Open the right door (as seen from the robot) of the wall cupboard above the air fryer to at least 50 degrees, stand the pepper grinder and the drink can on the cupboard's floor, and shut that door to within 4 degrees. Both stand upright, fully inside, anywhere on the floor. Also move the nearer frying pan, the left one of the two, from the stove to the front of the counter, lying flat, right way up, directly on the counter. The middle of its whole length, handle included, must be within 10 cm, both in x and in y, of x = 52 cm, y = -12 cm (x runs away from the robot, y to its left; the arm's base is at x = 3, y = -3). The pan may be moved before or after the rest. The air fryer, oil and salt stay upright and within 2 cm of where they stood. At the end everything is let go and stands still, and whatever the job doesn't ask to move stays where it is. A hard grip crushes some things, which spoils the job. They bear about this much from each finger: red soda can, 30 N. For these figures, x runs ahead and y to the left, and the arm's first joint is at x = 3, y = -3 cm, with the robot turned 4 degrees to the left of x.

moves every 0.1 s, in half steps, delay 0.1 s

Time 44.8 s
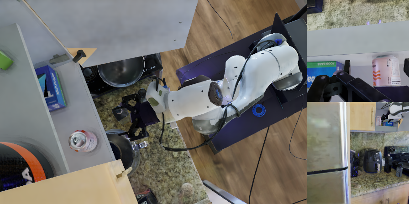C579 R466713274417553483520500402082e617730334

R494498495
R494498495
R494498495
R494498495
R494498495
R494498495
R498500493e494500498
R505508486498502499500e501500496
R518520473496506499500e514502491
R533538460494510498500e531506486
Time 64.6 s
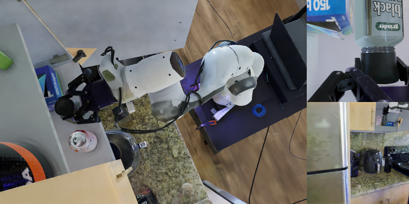C579 R432681280410536473528499404054e576735330

R484520501
R492508501
R493508500
R493508500
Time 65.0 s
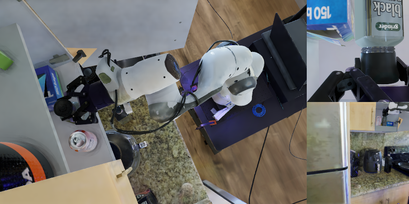C579 R431683280410536474528499404054e576735330

R493508500
R493508500
R493508500
R494508498
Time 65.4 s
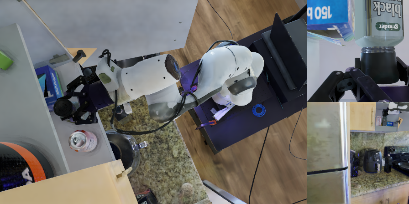C579 R431683280410536474527500404054e576736330

R494508498
R497508498
R497508498
R498508496
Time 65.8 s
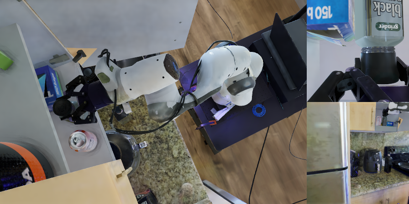C579 R431683280410536474527500404054e575736330

R498508496
R498508496
R500508497
R500508497
R500508497500500500518
R500508497500500500518
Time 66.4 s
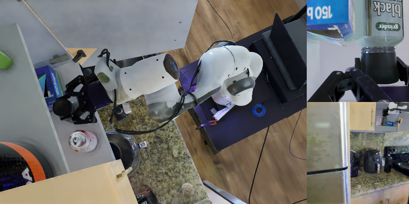C579 R431683280410536474527500404054e575736330

R500508497500500500518
R500504497500500500515
R507488498
R511476498
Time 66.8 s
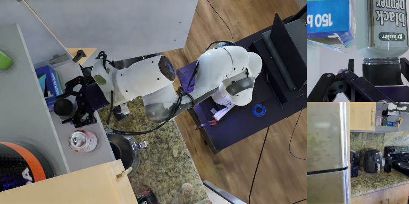C579 R429687280411539475527500404072e574736329

R514474498
R513478500
R510484500
R506492499
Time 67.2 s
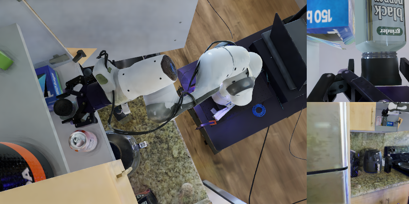C579 R430684280411537474527500404072e575736329

hold
R498504499
R498506499
R498506499
R527500508
R555492516
